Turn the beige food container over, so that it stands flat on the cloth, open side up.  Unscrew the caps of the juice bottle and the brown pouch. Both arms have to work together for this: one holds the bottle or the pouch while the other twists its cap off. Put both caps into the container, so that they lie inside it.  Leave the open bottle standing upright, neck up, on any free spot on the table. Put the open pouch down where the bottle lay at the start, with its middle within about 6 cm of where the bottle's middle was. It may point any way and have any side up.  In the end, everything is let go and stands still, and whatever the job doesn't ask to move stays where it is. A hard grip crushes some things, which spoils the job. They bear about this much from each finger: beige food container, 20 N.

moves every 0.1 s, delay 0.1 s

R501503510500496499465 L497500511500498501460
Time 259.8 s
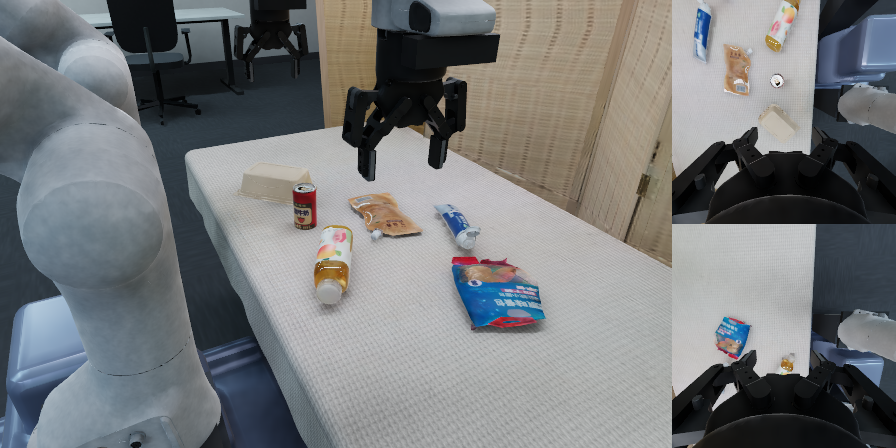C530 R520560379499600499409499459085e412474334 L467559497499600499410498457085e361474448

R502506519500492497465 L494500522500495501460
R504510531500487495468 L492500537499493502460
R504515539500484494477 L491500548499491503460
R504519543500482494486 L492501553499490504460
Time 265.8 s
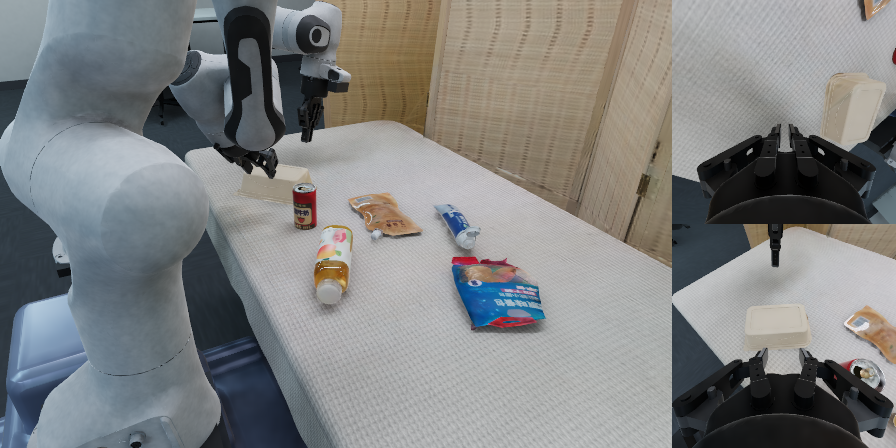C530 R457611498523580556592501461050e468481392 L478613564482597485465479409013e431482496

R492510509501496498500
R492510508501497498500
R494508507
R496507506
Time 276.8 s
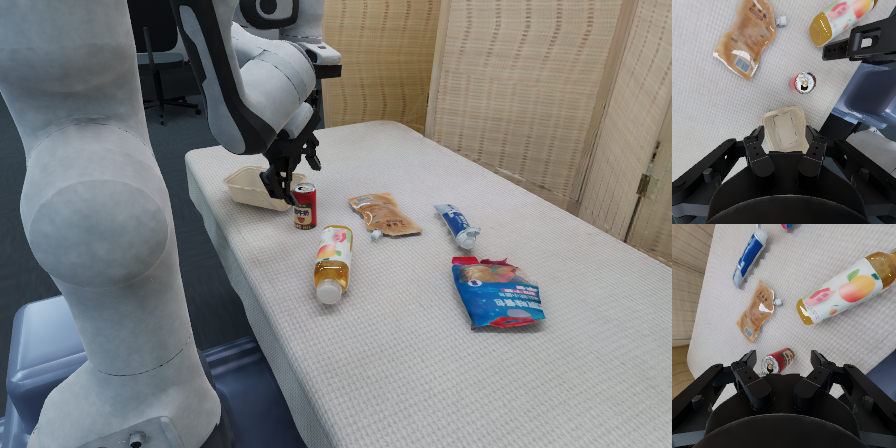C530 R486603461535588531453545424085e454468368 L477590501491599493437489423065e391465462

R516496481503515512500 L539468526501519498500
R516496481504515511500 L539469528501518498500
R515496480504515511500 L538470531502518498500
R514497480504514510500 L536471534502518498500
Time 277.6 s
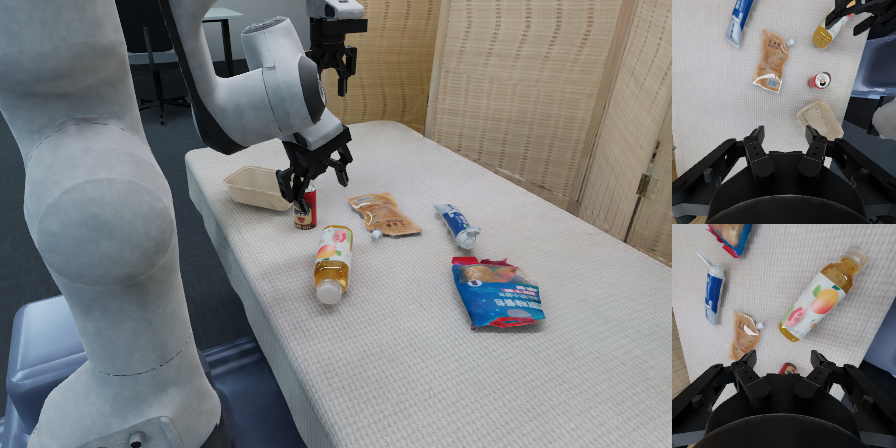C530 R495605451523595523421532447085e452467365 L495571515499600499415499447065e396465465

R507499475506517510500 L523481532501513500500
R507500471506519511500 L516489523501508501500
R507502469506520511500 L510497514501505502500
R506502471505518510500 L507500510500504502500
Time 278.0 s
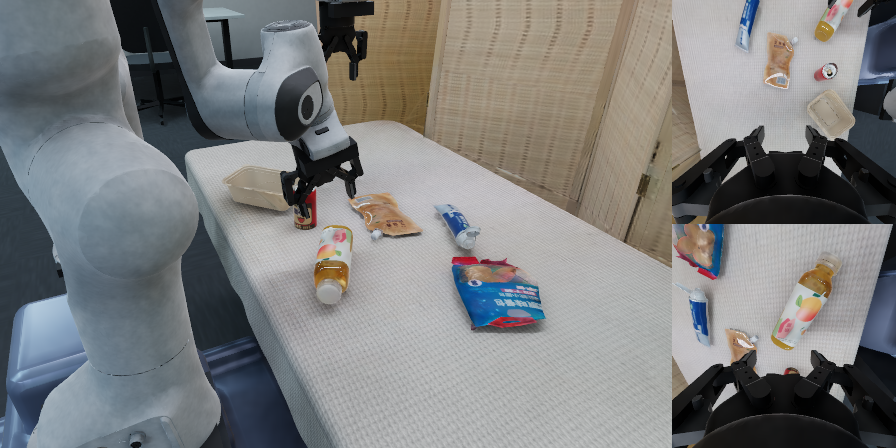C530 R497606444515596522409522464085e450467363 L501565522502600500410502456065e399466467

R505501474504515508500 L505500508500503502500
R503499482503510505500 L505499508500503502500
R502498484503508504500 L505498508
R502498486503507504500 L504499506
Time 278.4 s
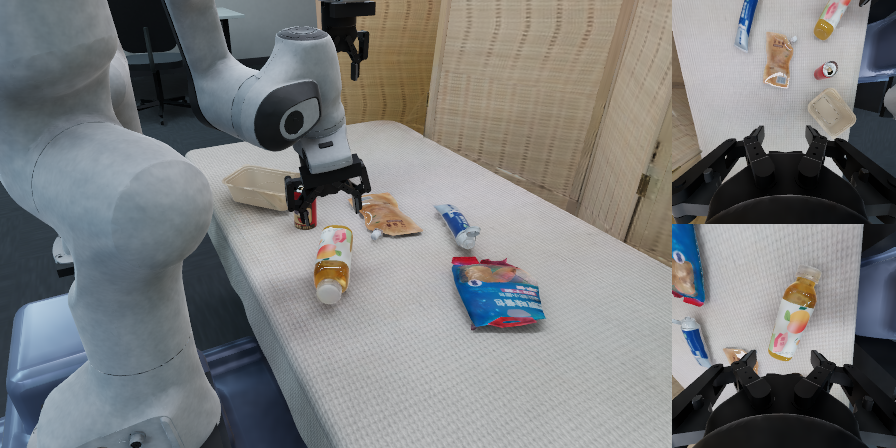C530 R498608438510597523403515479085e450466361 L501565523501600499409501457065e400466468

R502498486503507505500 L503500503
R502498485502507505500
R502498486502507505500
R502498486502507504500
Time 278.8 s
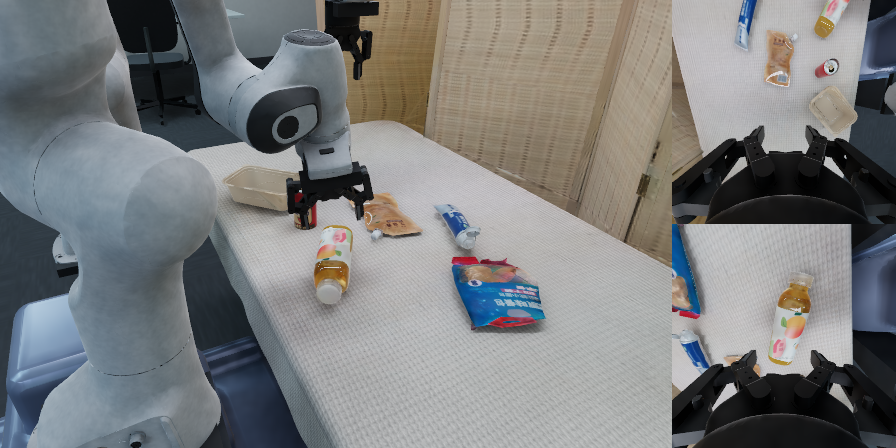C530 R498608435508597523401511487085e450466360 L503565524500600500409500459065e402466469

R501497488502505503500 L498499500
R500497490502503502500 L498499500
R500496493 L498499500
R500496495 L498499499
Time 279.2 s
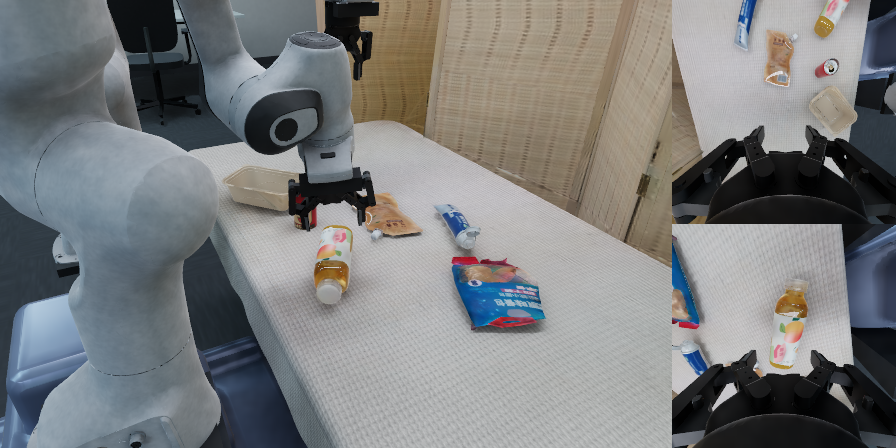C530 R499609433506597523401508492085e450466359 L503565524500600500409500459065e402466469

R500496495 L499499499
R500496495 L499499499
R500496496 L499499499
R500497497 L499499499
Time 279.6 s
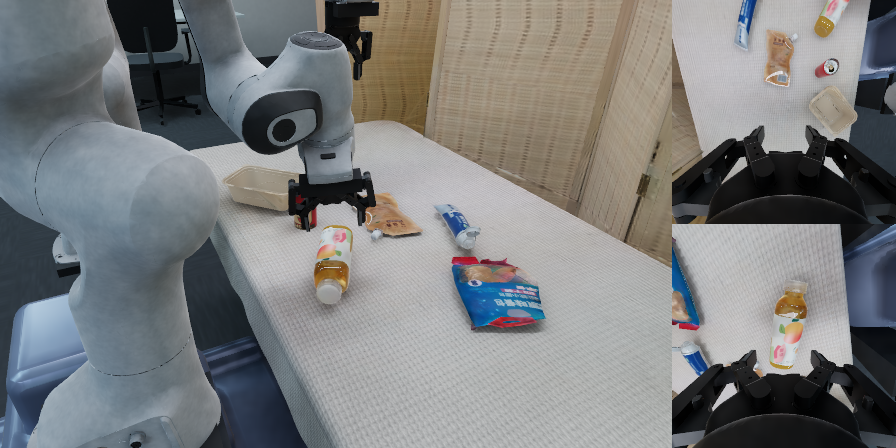C530 R499609432506597524401508493085e450466358 L503565524500600500409500459065e402466469

R500498498 L499499499
L498499499
L498500499
hold
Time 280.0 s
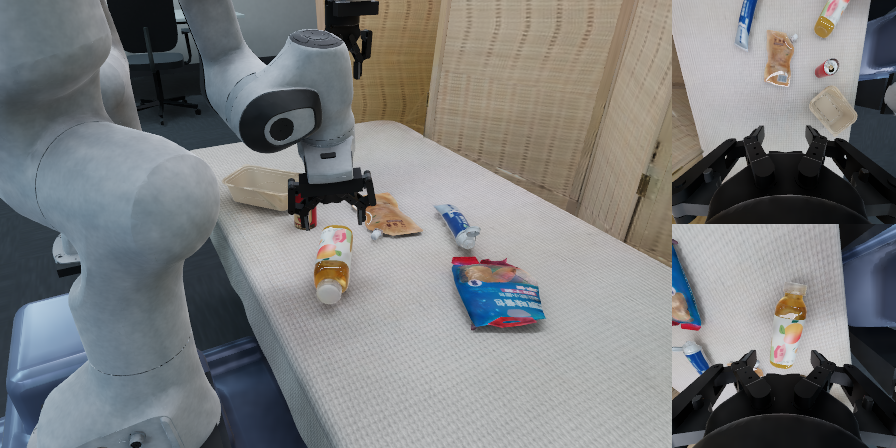C530 R499608431506597525401508493085e449466357 L502565524500600500409500459065e402466469

L499501499
L499502499
hold
hold
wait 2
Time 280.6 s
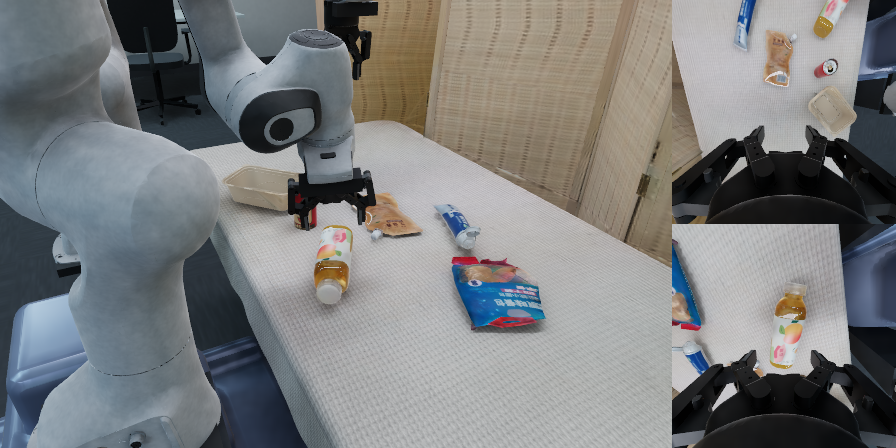C530 R499608431506597525401508493085e449466356 L502565524500600499409499459065e402466469

hold
R500501501500504502500
R500501502501507504500
R500506502501511506500
R501510504501513508500
R501519505501511506500
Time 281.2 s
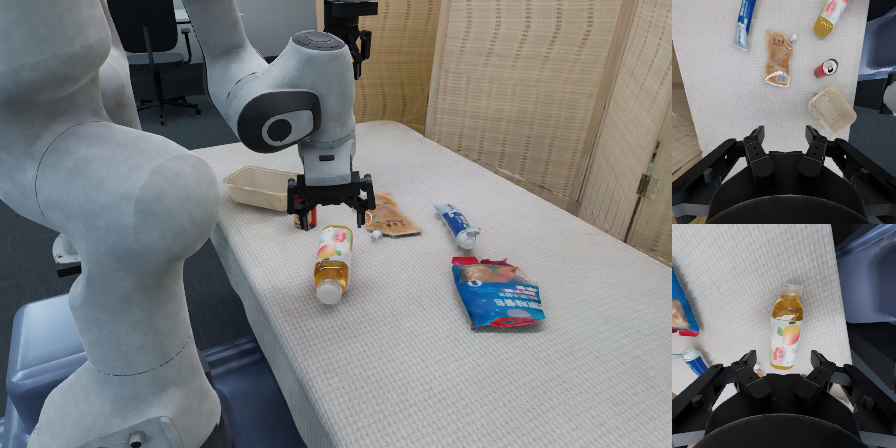C530 R498608430504597525400504499085e450466357 L502565524500600499409500459065e402466469

R503529506500507504500
R504537506500503502500
R507542505
R511542505498501497500
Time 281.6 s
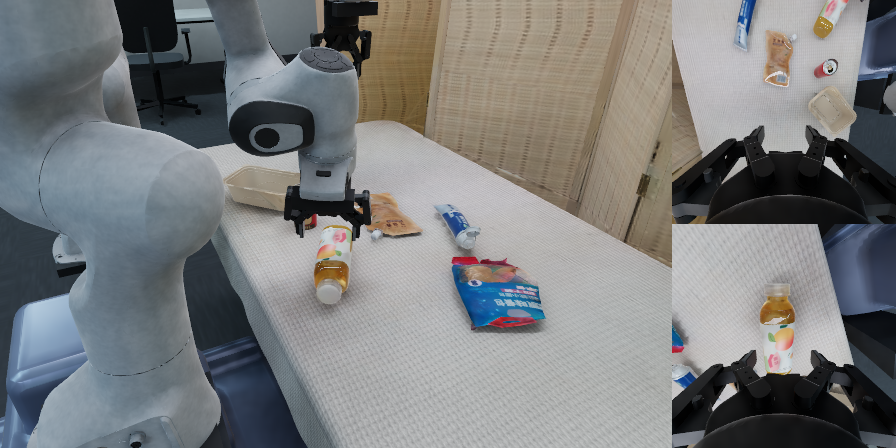C530 R496614431499596528400497507085e453467364 L502565524500600499409500459065e402466469

R512540504497500496500
R511535505497500496500
R510529505497500496500
R510520504497500497460
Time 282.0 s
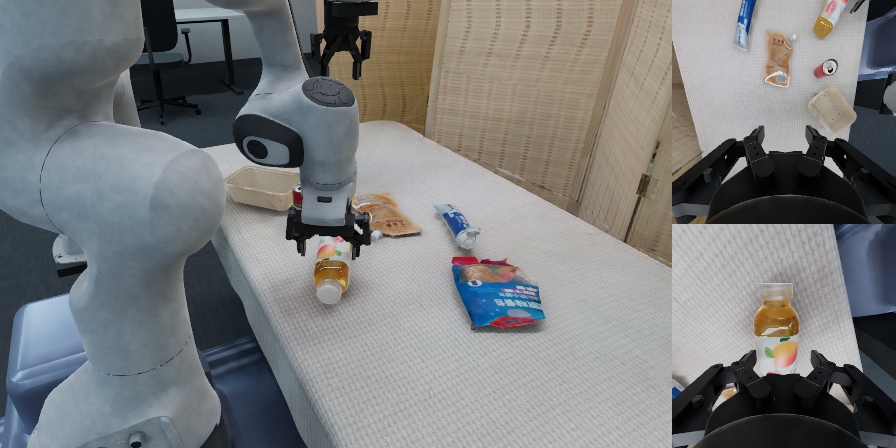C530 R496624431499596528400497507085e457471376 L502565524500600499409500459065e402466469

R511513503498500497460
R510507501498501497460
R507505501499501497460
R504504500498500498460
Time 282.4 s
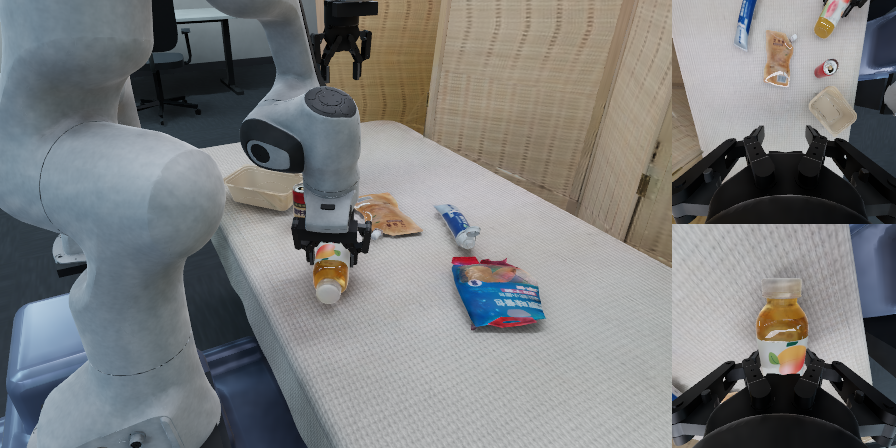C530 R498627432500596527400498507062e460473381 L502565524500600500409500459065e402466469

R503505500498500498460
R503505500498500499460
R503505500498500499460
R503505500
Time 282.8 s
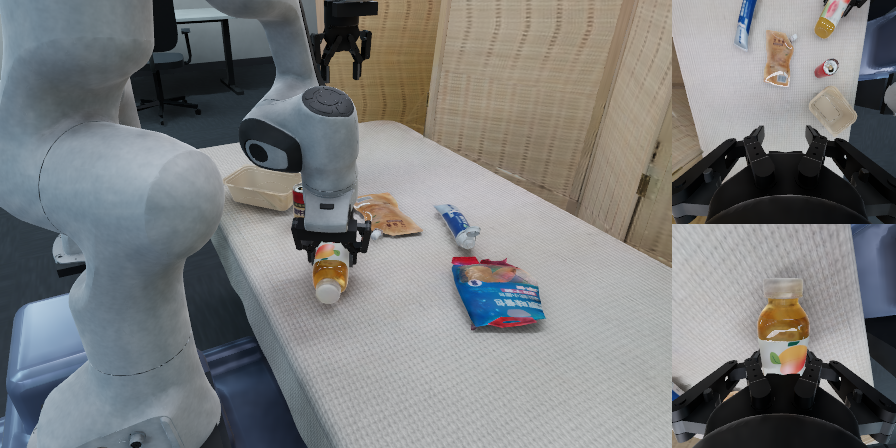C530 R498627432501596527400499507059e460473381 L502565524500600500409500459065e402466469

R503505500
R503505500
R503505500
R505498496
R506492491
R509480482
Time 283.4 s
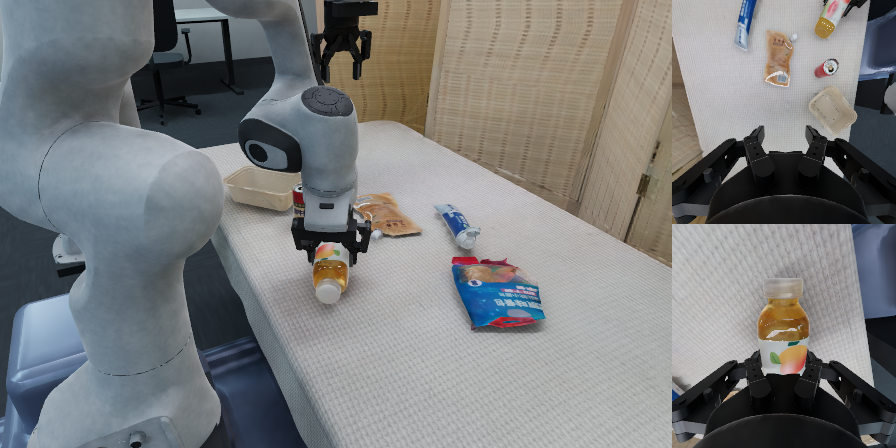C530 R498627432501596526400499506059e460473380 L502565524500600500409500459065e402466469

R511468473
R510467474
R506460477503504502490
R501455484504506505490
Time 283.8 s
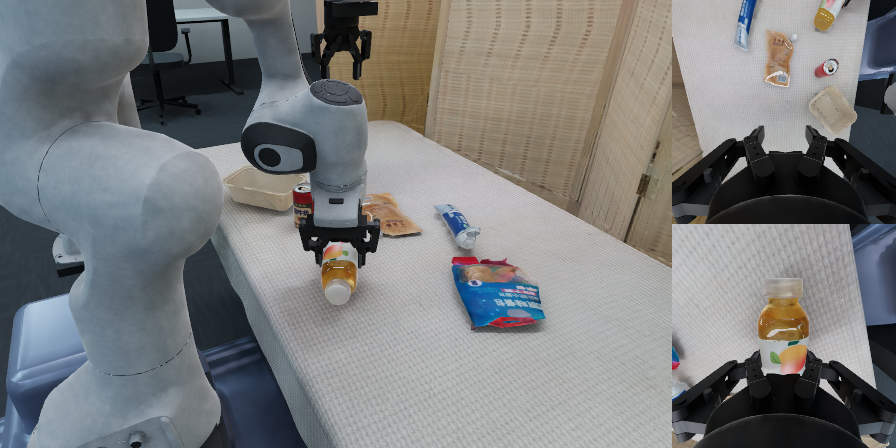C530 R502624427502597522400501506059e459471376 L502565524500600500409500459065e402466469

R497457495504510510490
R495459504504513513490
R493464514503517516490
R493469521502519518490
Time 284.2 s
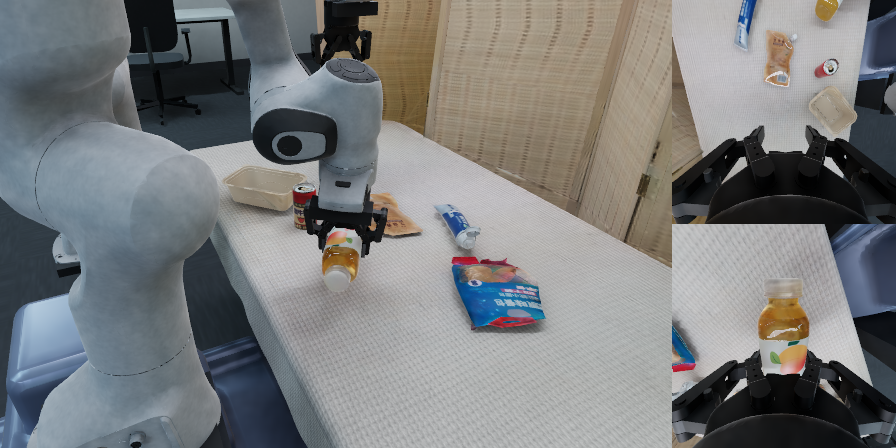C530 R503616426496597524401492515059e456468365 L502565524500600500409500459065e402466469

R494472527502520520490
R496474530502520520490
R498475531501520520490
R499477531500521521490
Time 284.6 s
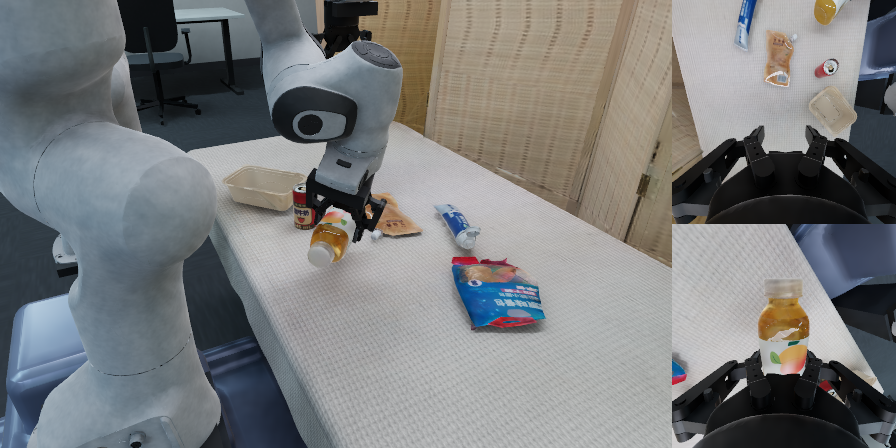C530 R500611434483595527409475533059e455467363 L502565524500600500409500458065e402466469

R500479532500521521490
R500481534501521522490
R500483535501521522490
R500484535501522522490
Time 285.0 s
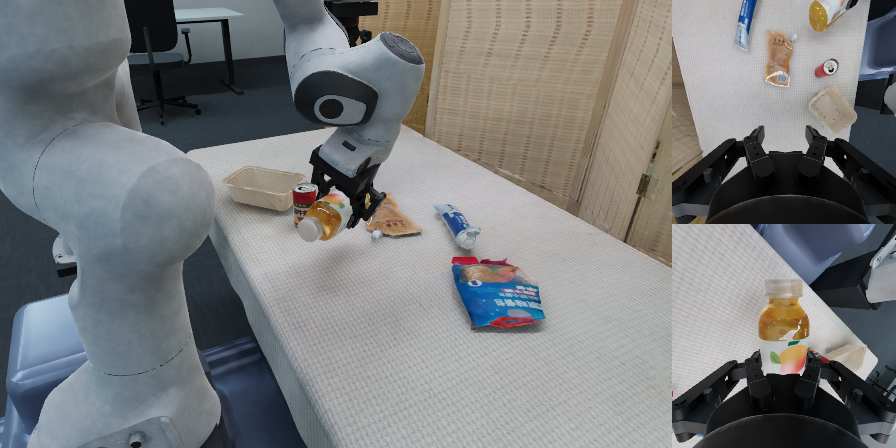C530 R499607443471591531423459549059e458468365 L502565524500600500409500458065e402466469

R501485536500522522490
R501486536500521523490
R502487537501521523490
R503487537501521523490
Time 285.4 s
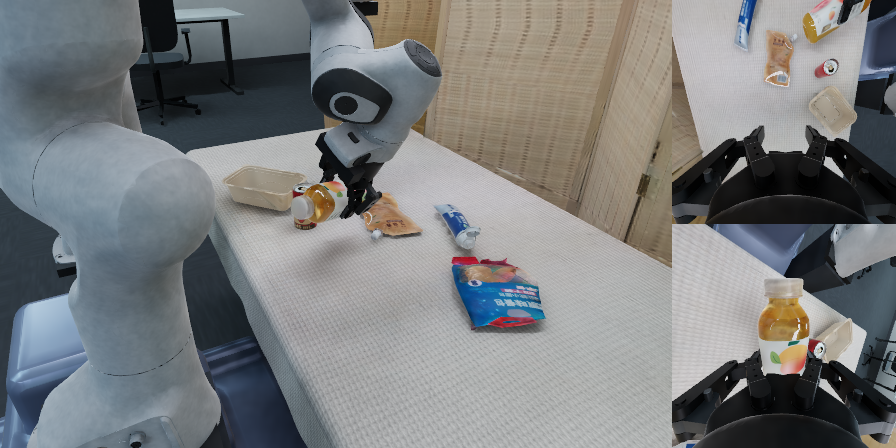C530 R498606453461584538445446563059e462470371 L502565524500600500409500458065e402466469

R503488537501521523490
R503487538501521523490
R502487538501520523490
R502486539501520523490
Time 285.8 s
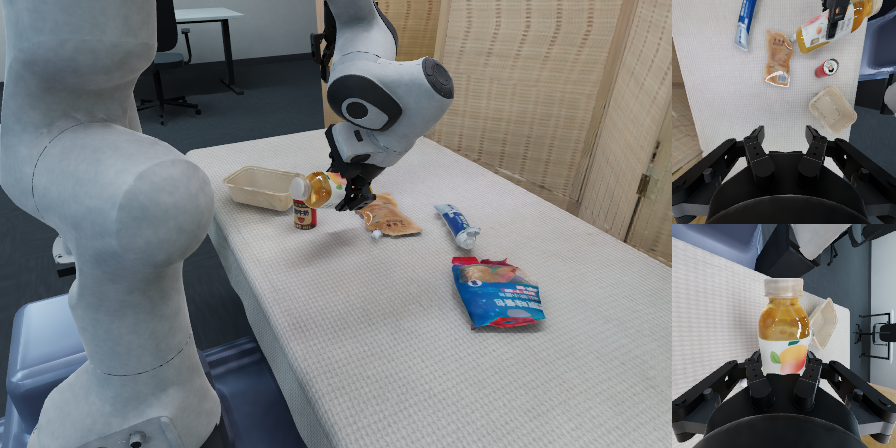C530 R499606462454575547471437572059e467474377 L502565524500600500409500458065e402466469

R501485539501520523490
R501485539501520523490
R501484539502520523490
R501483539502520523490
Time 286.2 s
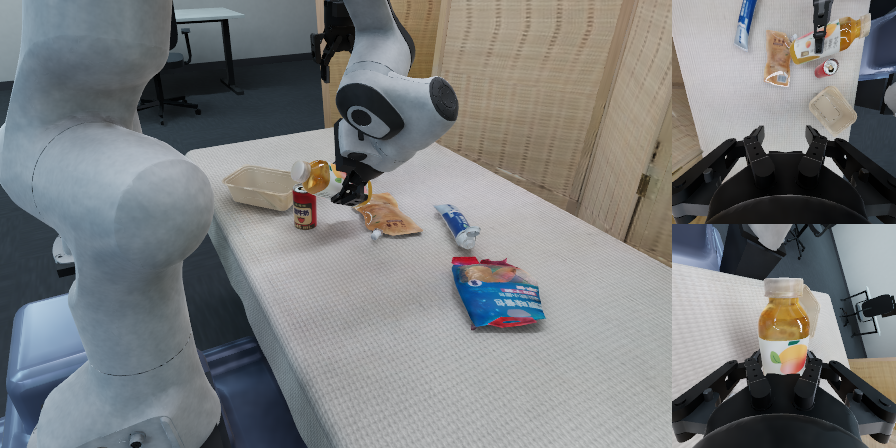C530 R498606474451565558503435576059e472478383 L502565524500600500409500458065e402466469

R502483539502520523490
R502482539502520523490
R502482539502520523490
R502481539502519523490
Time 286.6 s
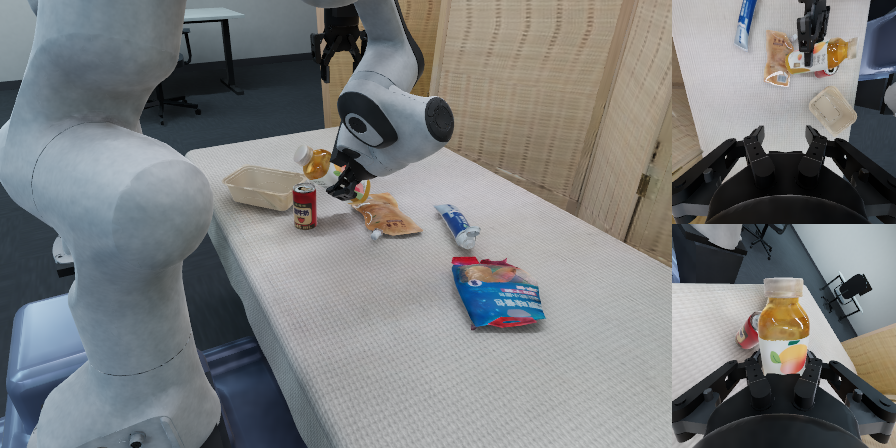C530 R498606483452557567527437573059e474481387 L502565524500600500409500458065e402466469

R502482539503519523490
R503481540503519523490
R504482539503519523490
R504483539503519523490
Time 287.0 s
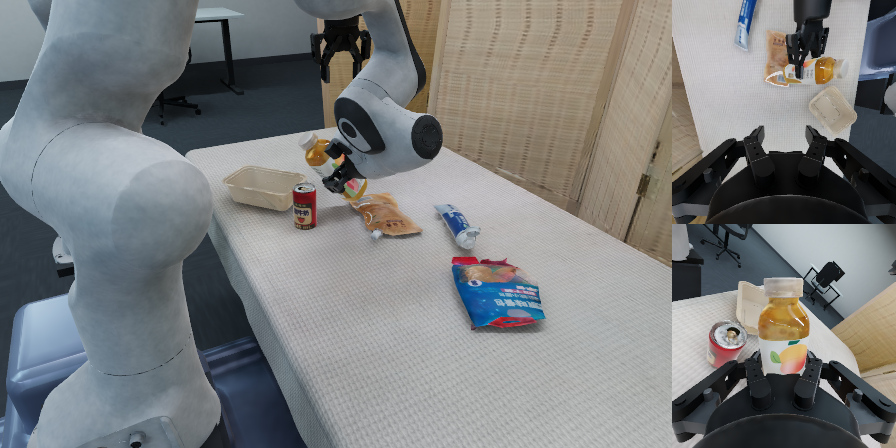C530 R498607493456548576553446565059e477484391 L502565524500600500409500458065e402466469

R505484539503519523490 L500502500500503500500
R506486539503520522490 L500504500500507500500
R507487539503520522490 L500507500500511500500
R509489539503520522490 L500508501500513500500
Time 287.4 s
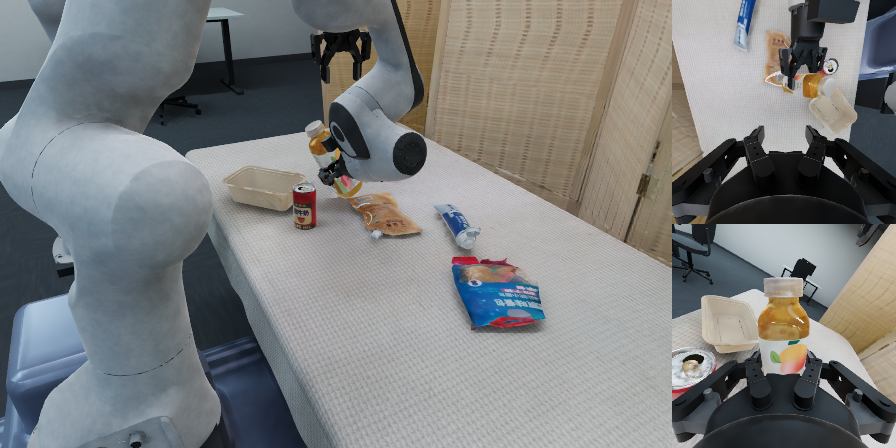C530 R498607503463539585575459551059e478488395 L502565524500600500408500460065e402466469

R510490539502520521490 L500509501500515500500
R510491539502520521490 L500509501500515500500
R510491538501518519490 L500508501500515500500
R509489535502516517490 L499507501500514499500
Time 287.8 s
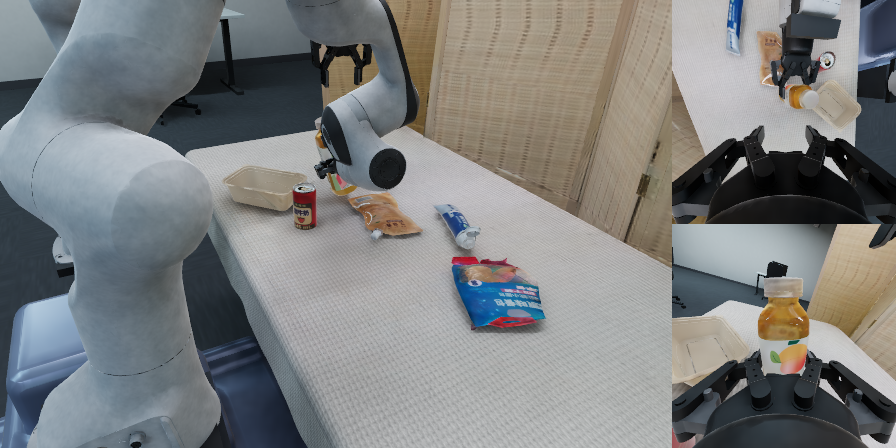C530 R499609513475532591591476534059e480493399 L502568524500600500404500471065e403466469

R509488531502514515490 L499506501500512499500
R508486523502509510490 L499504500500509499500
R507486520502508508490 L499503501500508500500
R506485518501507507490 L500503501500507500500
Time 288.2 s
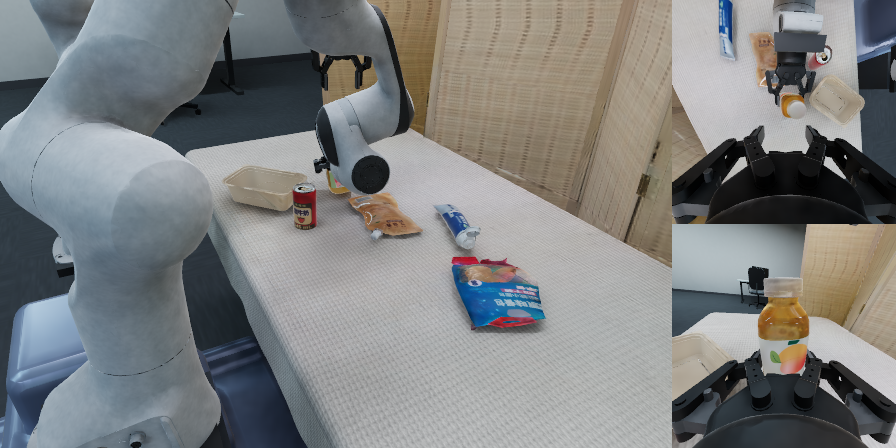C530 R500611519483529594597488521059e481497402 L502570524500600500402500480065e403466469

R506484518501507507490e502501499 L500503501500507500500
R504484518502506507490e503501499 L500503501500507500500
R505483518502506507490 L500503501500507500500
R507484517503506507490 L500503501500507499500
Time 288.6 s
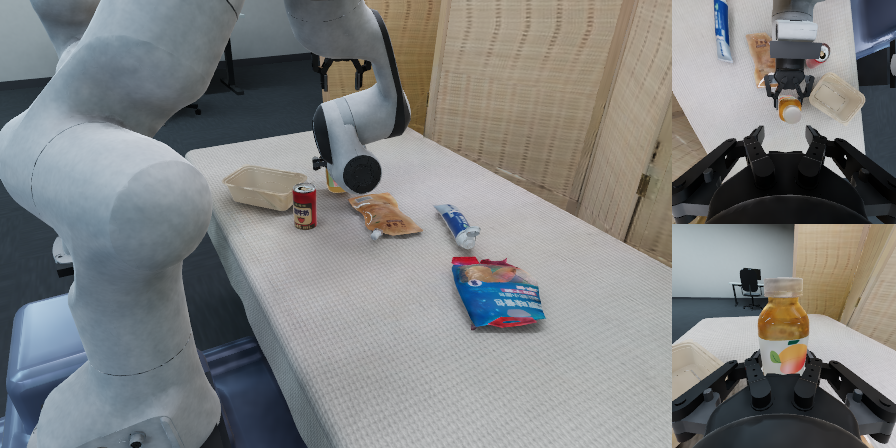C530 R500611522487529595599495515059e482498403 L502570524500600500401500484065e404466469

R508484515502505505490 L500503501500506499500
R508483512502504504490 L499502501500505500500
R507482510502502502490 L499501501500504500500
R506481508502501501490 L499501501500503500500
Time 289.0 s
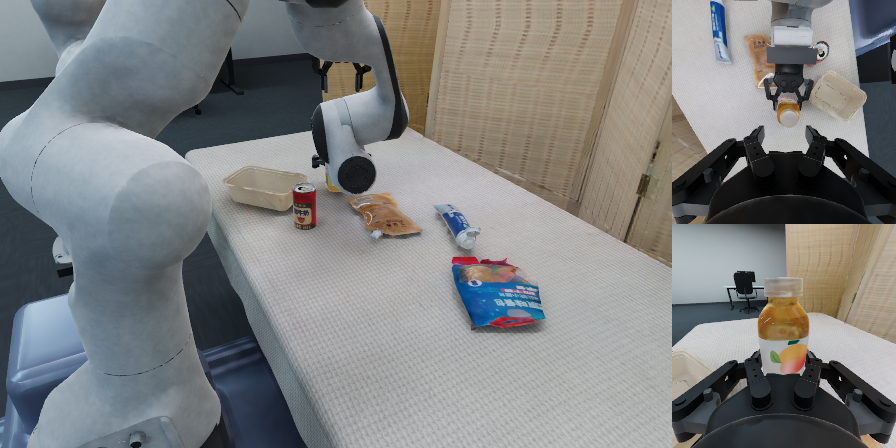C530 R500612525490528595599499511059e483500404 L502571524500600500401500487065e404466470

R506481507 L500500501500503500500
R505481507
R505481507
R504482506
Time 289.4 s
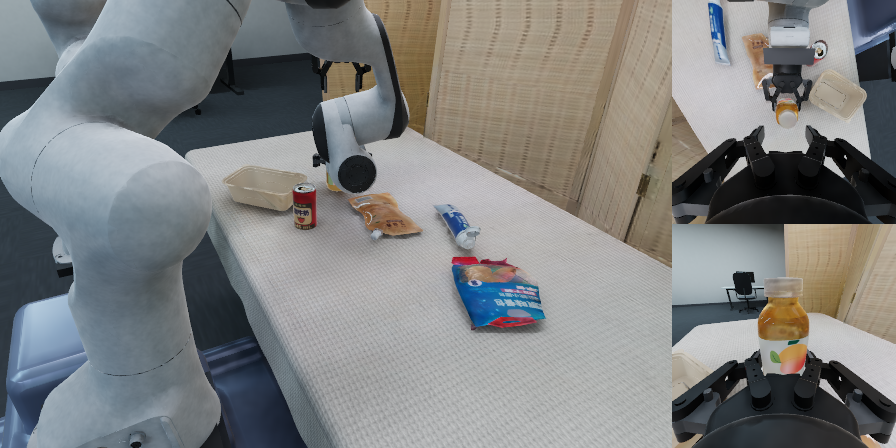C530 R501611525490528596599500510059e483500404 L502571524500600500401500489065e404466470

R502486503
R501491499
R499495497
R498499496
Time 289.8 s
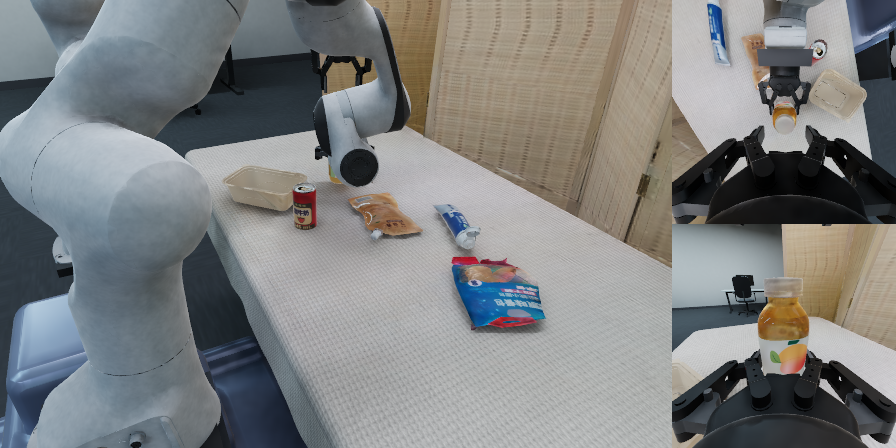C530 R502607527491526596600500509059e483499403 L502571524500600500401500490065e404466470

R497501496
R497502496
R497501496
R498500498
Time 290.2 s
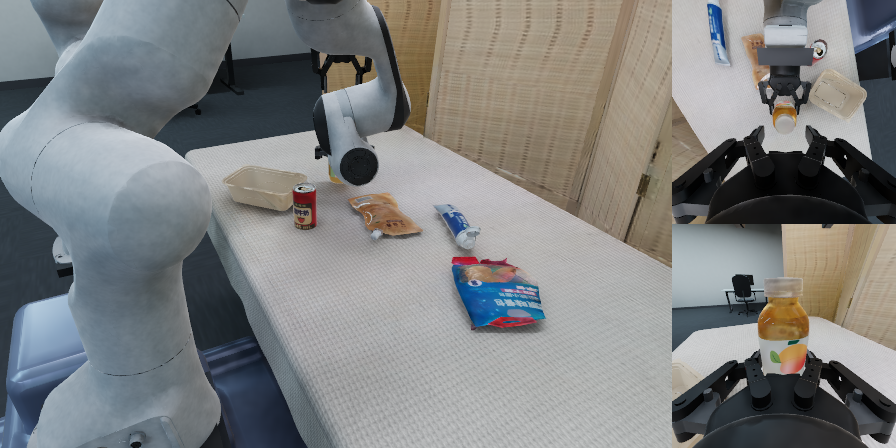C530 R502608527491527596600500510059e482499403 L502571524500600500401500490065e404466470

R499498499
hold
hold
hold
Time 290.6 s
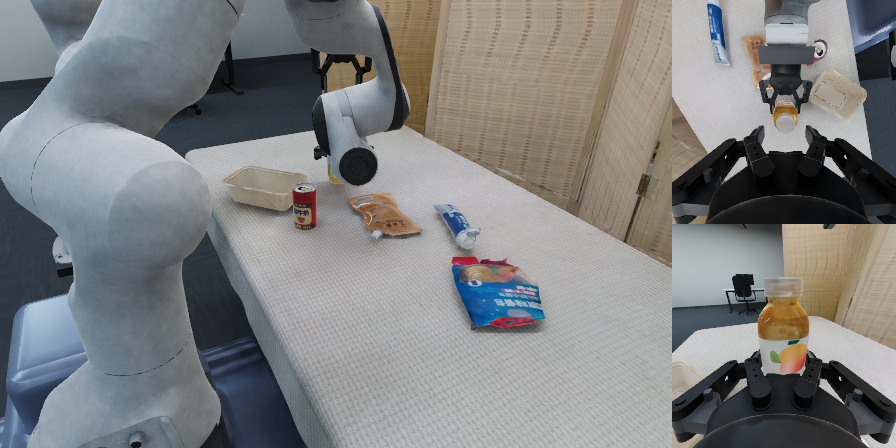C530 R502607526491527596600500510059e482498403 L502571524500600500401500490065e404466470

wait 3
R500503500 L500505500
R500506500 L499510501
R500511501 L499519501
R500515501 L497526501
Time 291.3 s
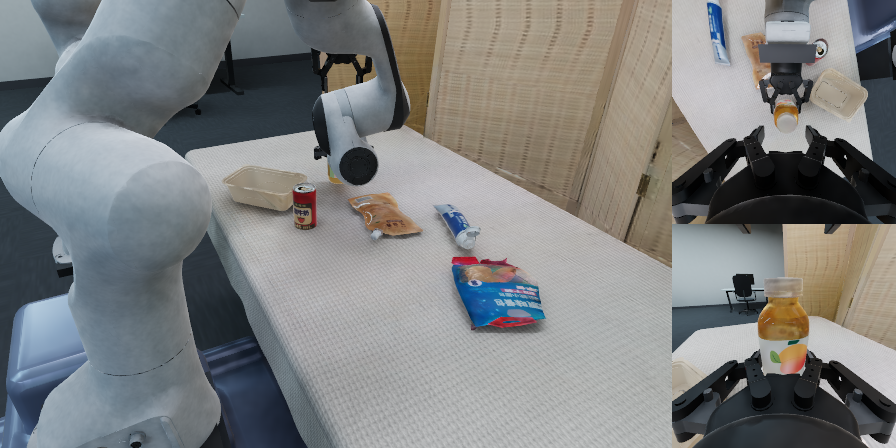C530 R502607526490527596600500510059e482498403 L503572524500600500401500490065e405466470

R501519502 L496531500
R502521503e513518506 L496532500
R502518504e513516505 L496529499
R503512505 L497525499
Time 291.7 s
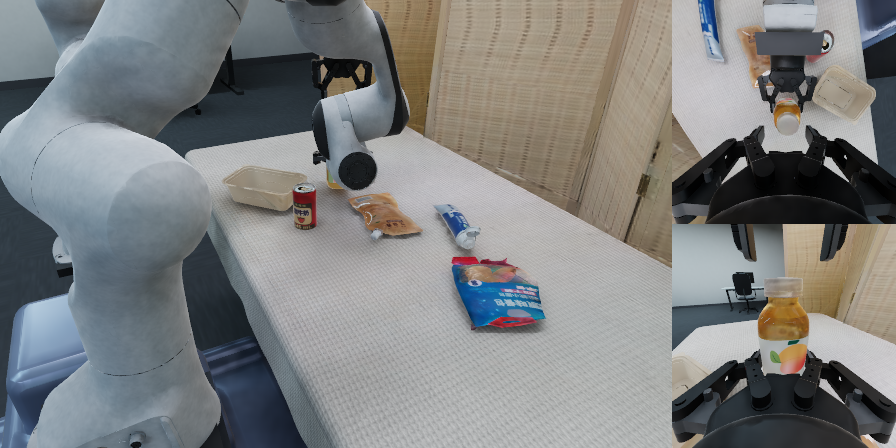C530 R501611525490528595599501510059e483499403 L502580525500600500401500489065e408467471

R504508507 L498520499
R503504508503500499490 L498517499
R502503509503500499490 L498512499
R502504509503500499490 L498508499
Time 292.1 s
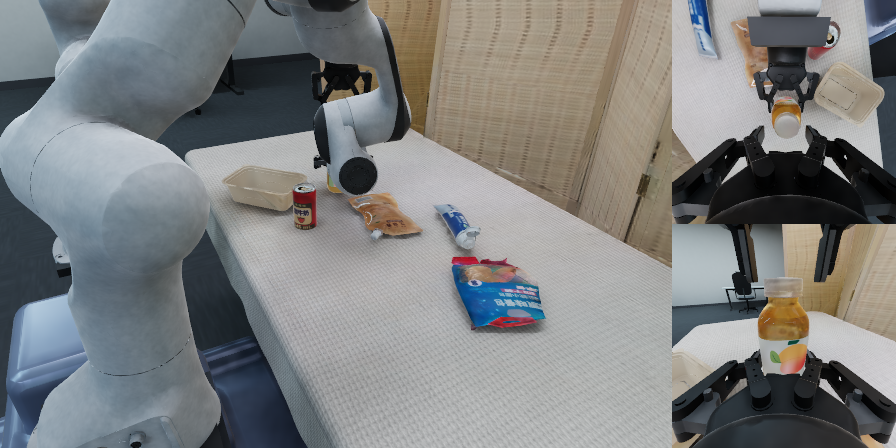C530 R501612524490528595600501510059e485501403 L502587525499600501401499489065e411468473

R502505508 L498505498499500499460
R503505506 L498502498499500499460
R502504503 L498501498499500499460
R502502501 L498501498499500499460
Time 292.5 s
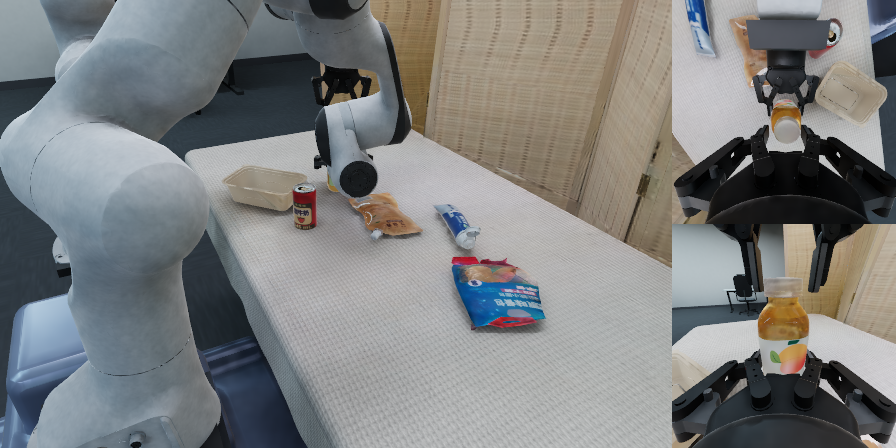C530 R502613526490526596599500510059e485502404 L502588525499600501401499489046e412468473

R500502499 L498501498499500499460
R499502498 L498501497499501499462
R499502498 L498501497499501499462
R499502498 L498501497499500499462
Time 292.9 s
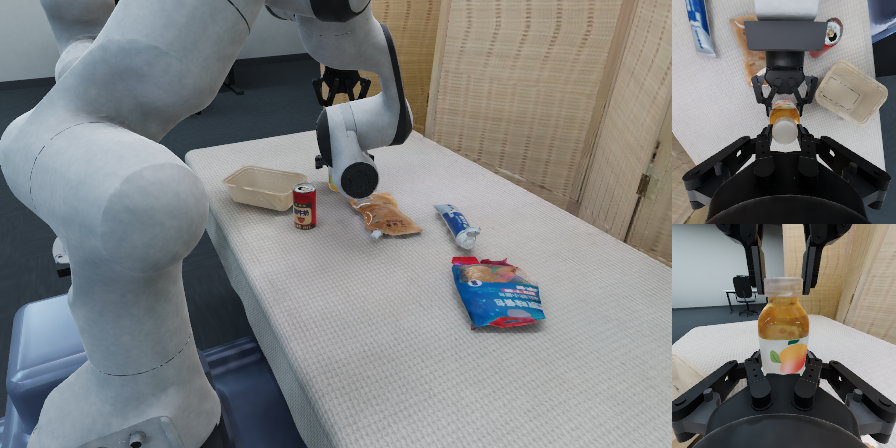C530 R502613527490525596599500510059e486503404 L502588525499600501401500489038e412468473

R499502498 L498501497
R499502498 L498501497
R499502498 L498501497
R499502498 L499501497
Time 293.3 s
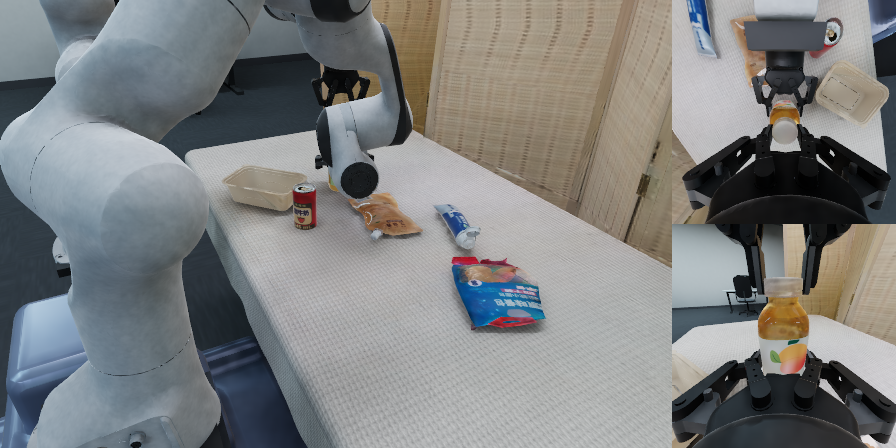C530 R502613527490525596599499510059e486503404 L502588525500600501401500489038e411468473

R499502498 L499500497499479500490
R499502498 L499500497499457500490
R499502498 L499500497499438501490
R499502498 L500500498500430501490
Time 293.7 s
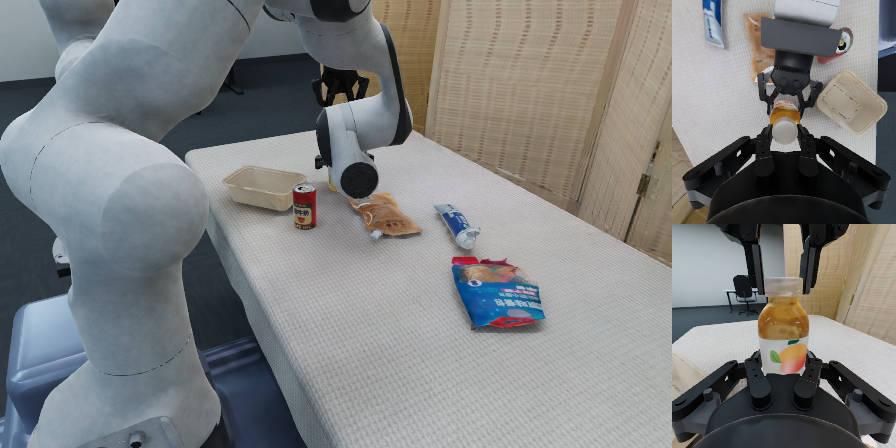C530 R502613527490525596599499510059e486503404 L502588525501600500408501460038e411468473

R499502498e504501497 L500500498500426501490
R499502498e505501497 L500500498500425501490
R499502498 L500499498500425501490
R499502499 L499499498500425501490
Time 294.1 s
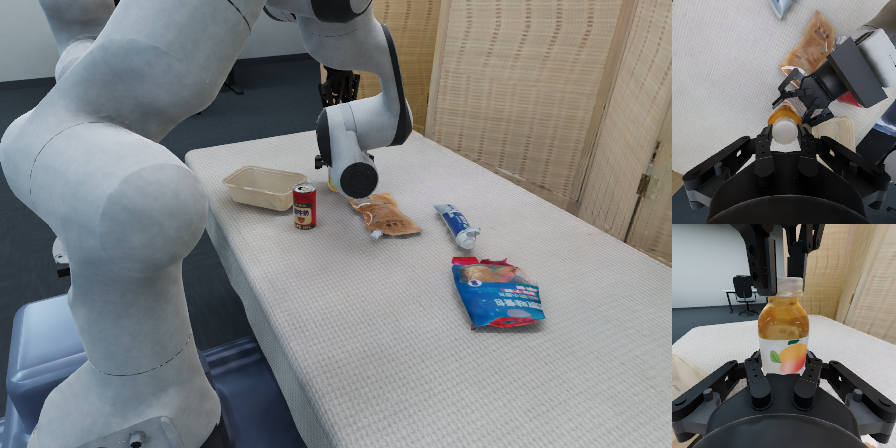C530 R502613527490525596600500510059e486503404 L502588525501600500450501413038e411468473

R499502499 L499499499500424501490
R500502499 L499499499500424501490
R500502499 L500499499500424501490
R500502499 L500499499500424501490
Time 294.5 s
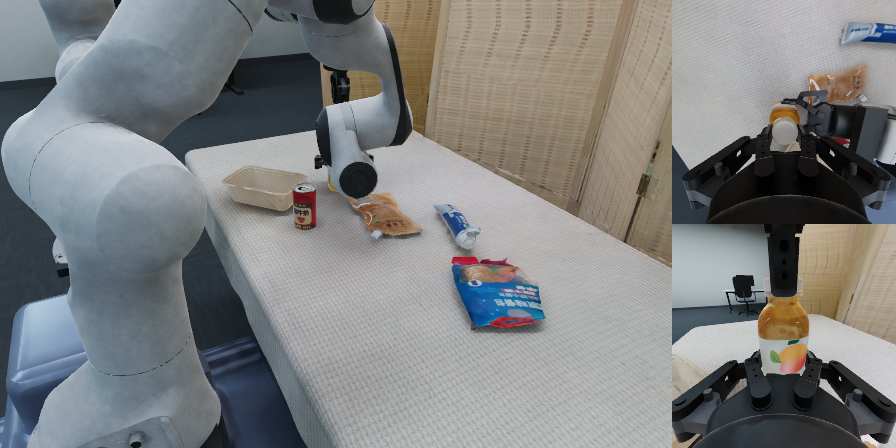C530 R502613527491525596600500510059e487503403 L501588525501600500523500403038e411468473

R500502499 L499499499500446502490
R500502499 L500500499500467502490
R500502499 L500497499500484502490
R500502499 L500494499500491502490
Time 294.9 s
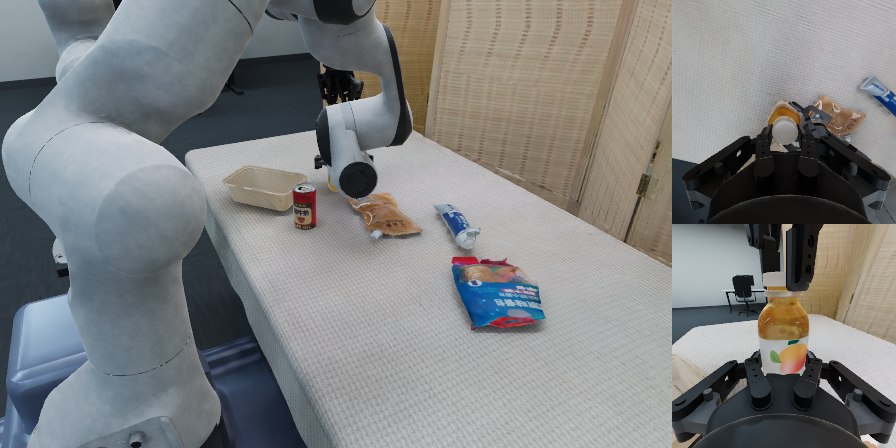C530 R502613527491526596600500510059e487503403 L501587525501600500568499426038e410467472

L500492499500495502490
L500489500500496502490
L500486500500497502490
L500485500500497502490
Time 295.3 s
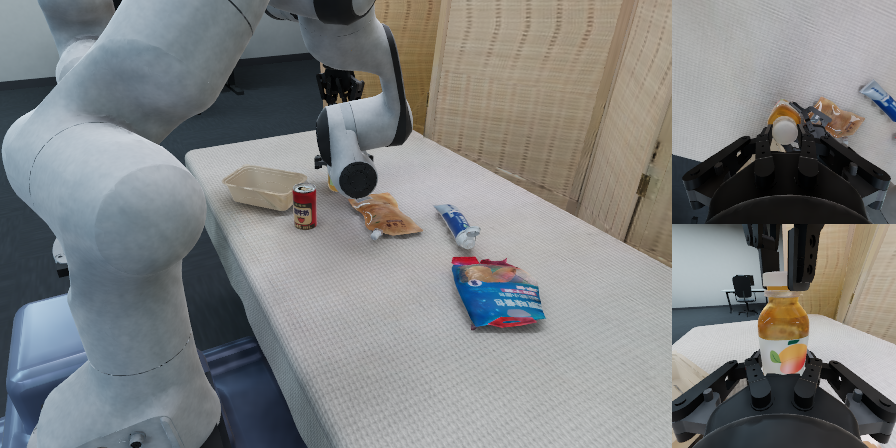C530 R502613527491526596600500510059e487503403 L501587525502600500570499429038e410467472

L500486499500497502490
Re505502498 L500487499500497502490
Re505502498 L500489500500497502490
L500490501500497502490
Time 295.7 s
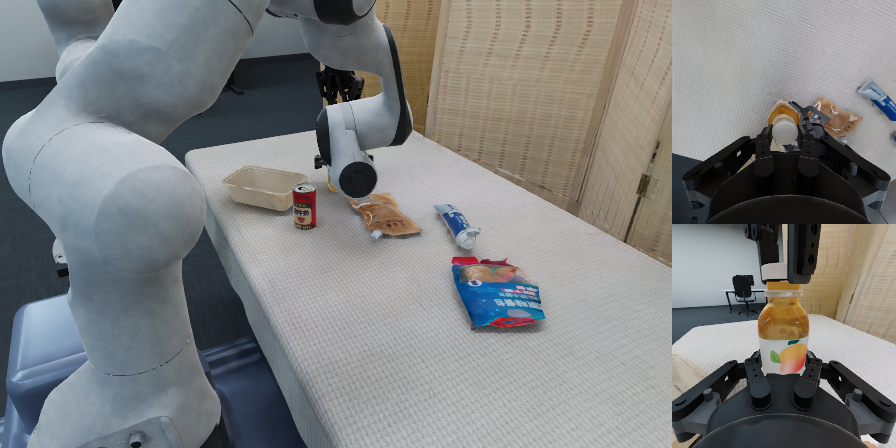C530 R502613527491526596600500510059e487503403 L501586524502600500570499428038e409467472

L500491502500497502490
L500491502500497502490
L501492503500497502490
L502493503
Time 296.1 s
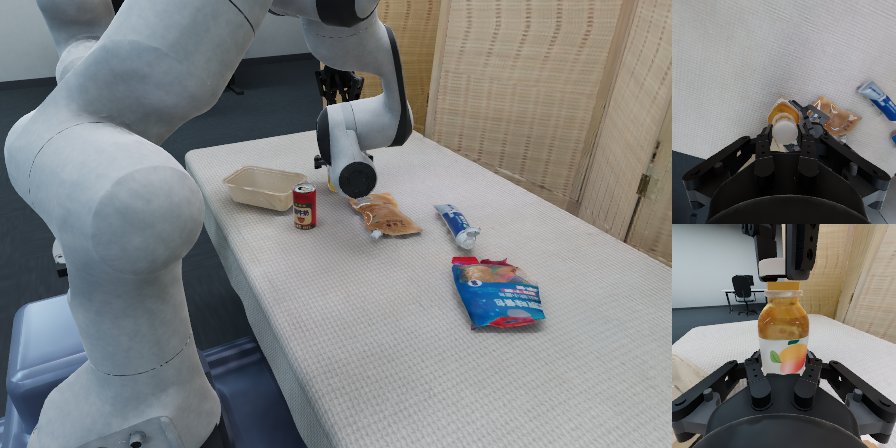C530 R502613527491526596600500509059e488503403 L501585524501600499571499430038e408467472

L502496503
L501499503
L500501502
L499503502
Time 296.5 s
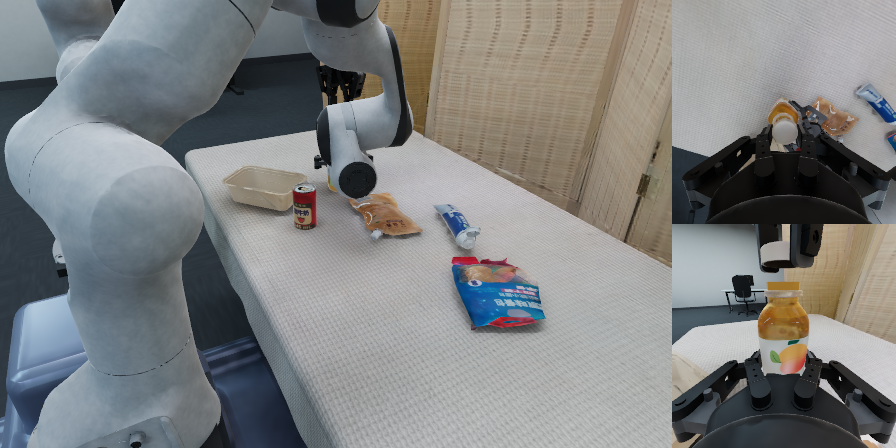C530 R502613527491526596600500509059e488503403 L501583524500600499572499431038e408467472

L499503502
L500503501
L500503501
L500503500
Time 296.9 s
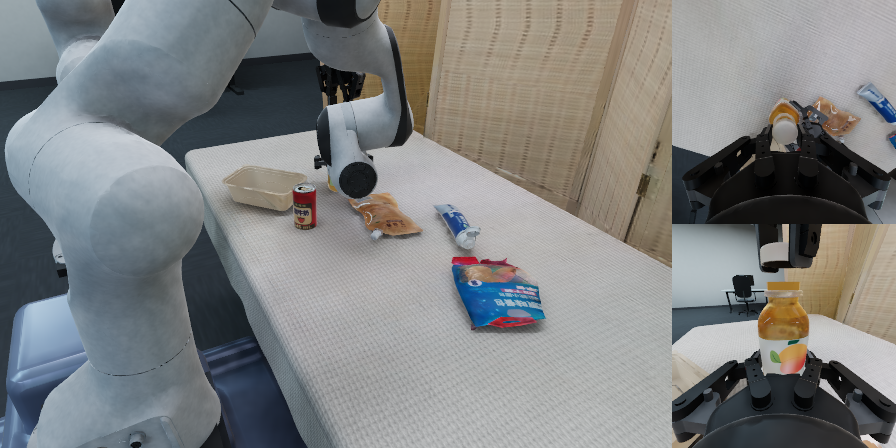C530 R502613527491526596600500510059e488503403 L501583524500600500572500431038e408467472

L501502500
hold
hold
hold
